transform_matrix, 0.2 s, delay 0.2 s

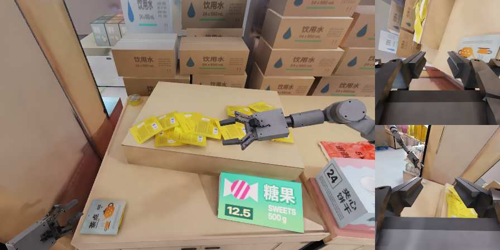R 555 -129 482, 7 95 -30, 93 5 36, 63. L 406 442 207, 85 -32 -41, -50 -25 -83, 44. Base. Camera 103 -1 934, 74 0 -67, 0 -100 0
right matrix: -0.360 0.931 0.068 0.555 0.304 0.048 0.951 -0.129 0.882 0.363 -0.300 0.482; gripper: 0.063
left matrix: -0.156 -0.497 0.853 0.406 -0.914 -0.254 -0.315 0.442 0.373 -0.830 -0.415 0.207; gripper: 0.044
base: 0.000 0.000 0.000

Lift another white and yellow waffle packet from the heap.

right matrix: -0.359 0.931 0.068 0.555 0.304 0.048 0.951 -0.129 0.882 0.363 -0.300 0.482; gripper: 0.064
left matrix: 0.094 -0.276 0.957 0.520 -0.649 -0.746 -0.151 0.451 0.755 -0.606 -0.249 0.218; gripper: 0.045
